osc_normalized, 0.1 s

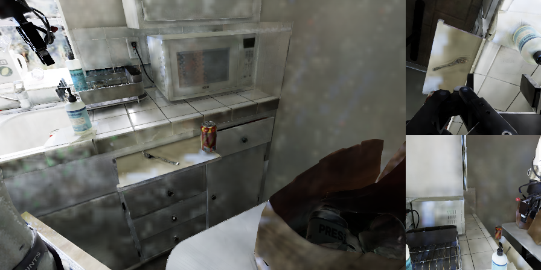R 319 269 492, 20 -10 -98, 31 95 -4, 59. Camera 1 -410 576, 76 42 -50, 47 -88 -3

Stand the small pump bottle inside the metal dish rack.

[0.008, 0.089, -0.015, -0.017, -0.039, -0.042, -0.37]
